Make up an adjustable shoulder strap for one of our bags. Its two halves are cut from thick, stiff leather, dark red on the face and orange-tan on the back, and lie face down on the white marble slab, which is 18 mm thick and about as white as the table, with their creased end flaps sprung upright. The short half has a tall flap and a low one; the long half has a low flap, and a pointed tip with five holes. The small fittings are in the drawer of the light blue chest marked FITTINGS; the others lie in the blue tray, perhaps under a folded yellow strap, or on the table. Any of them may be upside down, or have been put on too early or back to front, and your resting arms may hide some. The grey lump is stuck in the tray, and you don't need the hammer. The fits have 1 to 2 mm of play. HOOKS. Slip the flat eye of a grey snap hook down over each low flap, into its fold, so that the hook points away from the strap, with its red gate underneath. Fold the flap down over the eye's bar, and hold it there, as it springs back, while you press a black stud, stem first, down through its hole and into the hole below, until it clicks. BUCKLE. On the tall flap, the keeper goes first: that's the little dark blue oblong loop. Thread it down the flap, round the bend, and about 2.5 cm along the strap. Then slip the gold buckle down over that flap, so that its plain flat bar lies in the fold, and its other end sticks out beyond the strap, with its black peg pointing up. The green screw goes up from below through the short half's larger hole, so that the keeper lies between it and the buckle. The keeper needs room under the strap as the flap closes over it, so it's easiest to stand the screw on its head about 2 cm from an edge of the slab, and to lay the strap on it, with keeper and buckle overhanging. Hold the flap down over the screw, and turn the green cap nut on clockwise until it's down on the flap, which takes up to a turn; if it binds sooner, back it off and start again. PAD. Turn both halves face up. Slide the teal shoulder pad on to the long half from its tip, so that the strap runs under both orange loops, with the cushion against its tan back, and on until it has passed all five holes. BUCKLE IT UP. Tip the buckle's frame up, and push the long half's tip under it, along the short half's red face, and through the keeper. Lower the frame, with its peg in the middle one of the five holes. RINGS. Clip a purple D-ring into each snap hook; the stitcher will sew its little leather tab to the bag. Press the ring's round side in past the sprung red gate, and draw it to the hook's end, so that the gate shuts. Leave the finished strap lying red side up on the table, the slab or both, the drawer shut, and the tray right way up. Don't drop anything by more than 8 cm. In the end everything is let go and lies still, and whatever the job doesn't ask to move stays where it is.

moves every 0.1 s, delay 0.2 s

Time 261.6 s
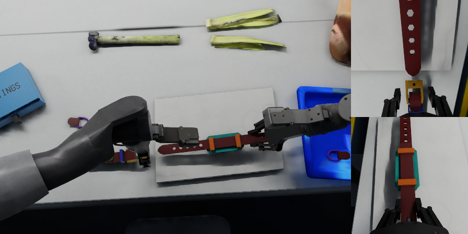C573 R553695291433574494491499600026e622616225 L485699285504600500509500400050e421606244

Re499495502 L498499504
Re499495502 L500499502
hold
hold
hold
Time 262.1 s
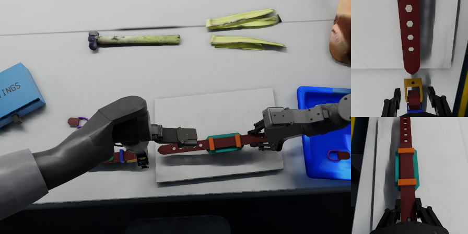C573 R552695291433574494491499600026e622615226 L484699284503600500509500400050e422603244

hold
hold
hold
hold
hold
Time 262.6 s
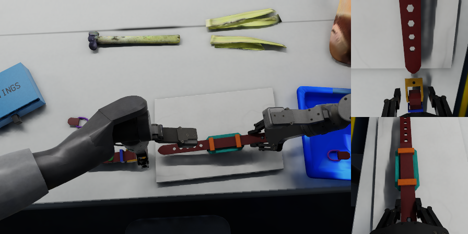C573 R553695291434574494490500600026e622615226 L484699285503600500509500400050e422603244

hold
R499502499500500501490 L498507500
R498503499 L497513499499501501500
R498505498 L496516498
R498504498499501501490 L497513497
R499503498 L498508498
R500503499 L499507499e504496501
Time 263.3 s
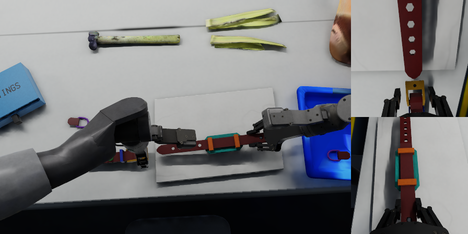C573 R552696291433574494491499600026e622615226 L484703285502600500508500400050e423605245

R500503499 L499507500e505495502
R499504499 L498507501
R498504498500500501490 L499507500
R498504498 L500508498
R500503498 L500506498499500500474
